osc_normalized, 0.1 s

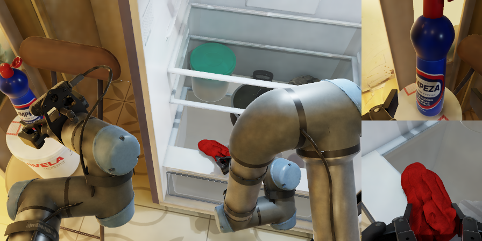R 500 -74 295, 48 53 -70, 73 -68 0, 50. L 309 360 703, 44 80 -42, 88 -47 1, 88. Camera -91 -39 1372, 54 10 -84, 19 -98 0

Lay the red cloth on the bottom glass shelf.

[0.002, -0.001, -0.008, 0.003, 0.001, 0.002, 0.78, 0.000, 0.000, 0.000, 0.000, 0.000, 0.000, -1.00]
